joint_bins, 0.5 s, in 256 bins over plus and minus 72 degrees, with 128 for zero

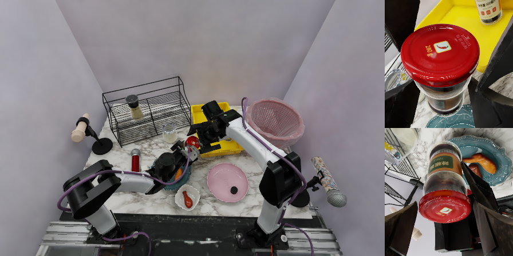R joints 30 105 97 -59 -13 98, 339 -20 193, 22 39 -89, -87 -34 -36, 81. L joints -49 97 36 56 -17 26, 348 6 144, 84 -53 -9, -51 -73 -47, 65. Camera -104 -24 846, 63 1 -78, 2 -100 0

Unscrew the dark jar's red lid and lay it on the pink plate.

128 128 128 128 129 128 72 128 128 128 128 128 128 70
